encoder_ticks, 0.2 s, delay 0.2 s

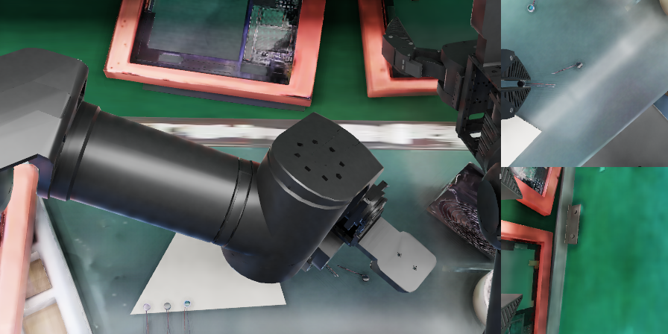R joints -15 -9 -2 -126 -11 79 4, 592 -231 158, 82 12 -56, 14 -99 0, 108. L joints -92 5 -109 -106 23 57 -57, 312 -83 45, -1 0 -100, -75 67 1, 8. Camera 159 -3 869, 31 0 -95, 1 -100 0
1875,1944,2026,618,1924,2943,2092,108,1001,2110,803,839,2314,2696,1403,8

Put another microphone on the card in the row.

1875,1944,2026,618,1924,2943,2092,108,911,2273,684,640,2137,2425,1360,3
